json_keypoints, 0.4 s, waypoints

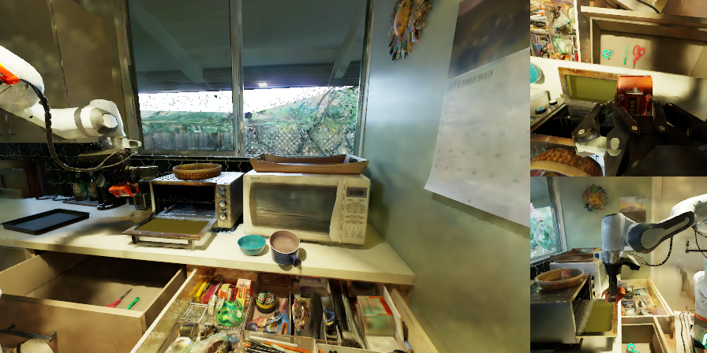R 436 295 479, 8 -6 -99, -44 89 -9, 57. Camera 25 -580 689, 86 48 -19, 49 -87 0
{"arm": {"points": [426.2, 302.2, 598.7, 453.5, 260.4, 482.9, 419.2, 329.1, 475.7]}}

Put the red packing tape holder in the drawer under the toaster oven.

{"arm": {"points": [317.9, 383.3, 505.8, 330.1, 349.4, 389.8, 315.4, 384.2, 384.4]}}
